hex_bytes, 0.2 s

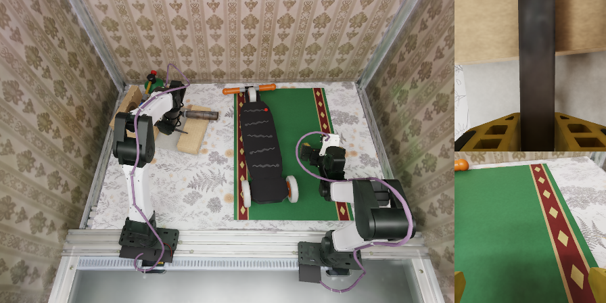R 329 856 495, 11 43 90, 99 1 -12, 93. L -277 884 615, -34 93 15, 31 -4 95, 21. Camera 938, -3 87 49, 100 3 0

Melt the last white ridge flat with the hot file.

80080080080080080000079A7C98EB8957E283DFFF
